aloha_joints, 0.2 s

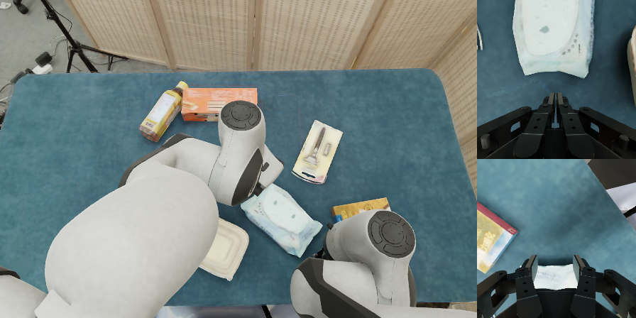R joints 15 -5 -10 -169 6 166 82, 335 -220 75, 3 4 -100, -79 61 0, 46. L joints -41 24 13 -123 -15 145 66, 498 -19 77, -3 -4 -100, -79 62 0, 3. Camera 244 -17 867, 37 2 -93, 6 -100 0
[-0.721, 0.426, 0.231, -2.145, -0.257, 2.538, 1.155, 0.04, 0.264, -0.081, -0.177, -2.950, 0.101, 2.903, 1.430, 0.54]

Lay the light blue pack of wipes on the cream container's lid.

[-0.717, 0.437, 0.226, -2.141, -0.261, 2.545, 1.158, 0.04, 0.271, -0.060, -0.180, -2.944, 0.125, 2.918, 1.411, 0.54]
